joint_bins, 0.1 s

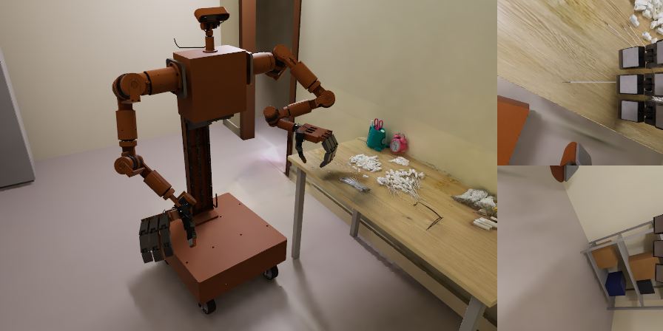R joints 109 -80 -140 -44 -98 93 150, 505 -447 16, 58 15 -80, -16 98 6, 114, tips -129 -30 147, -226 -162 111, -205 -196 107, -176 -221 95. L joints -138 -71 43 116 33 -140 54, 343 384 68, -11 -19 -98, 38 90 -22, 69, tips -134 54 133, -161 132 128, -137 160 128, -110 184 116. Torso joints 584. Base. Camera 1585 -915 987, -71 52 -47, 59 81 0

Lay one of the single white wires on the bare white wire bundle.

128 128 128 128 128 128 128 255 128 128 128 128 128 128 128 128 128 128 128 128 128 128 128 128 128 128 128 143 128 128 128 128 128 128 128 128 128 128 128 128 128 128 128 128
